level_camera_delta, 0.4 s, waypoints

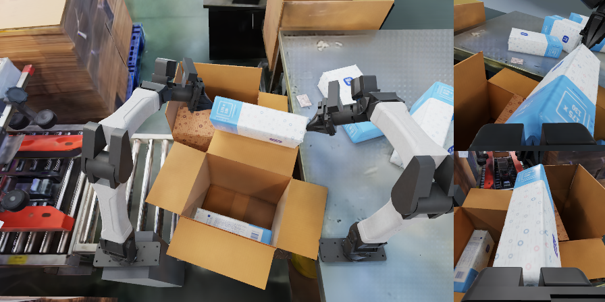R 266 726 477, -83 53 18, 22 0 98, 0. L -51 736 574, 91 38 19, 28 -21 -94, 0. Camera 1212, 0 88 48, 100 0 0

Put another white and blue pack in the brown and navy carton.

R471492470493492514500 L514494452482510495500
